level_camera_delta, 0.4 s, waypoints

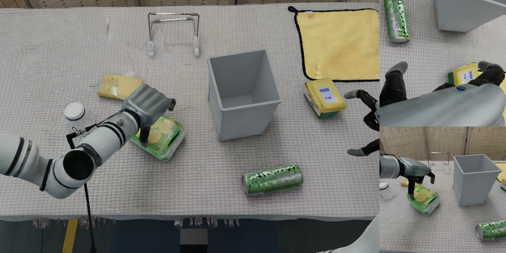R 340 659 334, -48 80 36, -3 -43 90, 105, tips 15 61 147, 12 161 151, -3 82 89, -22 83 86, -36 84 76. L -91 737 373, 10 99 -4, 53 -2 85, 101, tips -3 62 144, 8 155 146, 17 78 85, 32 81 77, 49 80 70. Camera 849, -1 89 45, 100 2 0

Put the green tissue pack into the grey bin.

L508502503499502502500
